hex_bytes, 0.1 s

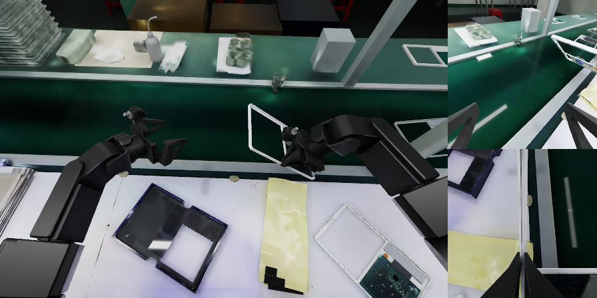R 175 503 249, -57 82 -4, 6 10 99, 5. L -142 456 320, 69 32 65, 71 -14 -69, 99. Base. Camera 651, 1 86 50, 100 -1 0

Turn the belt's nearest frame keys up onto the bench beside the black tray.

8A77437F880F913804FFF82988B81870583882303C800800800
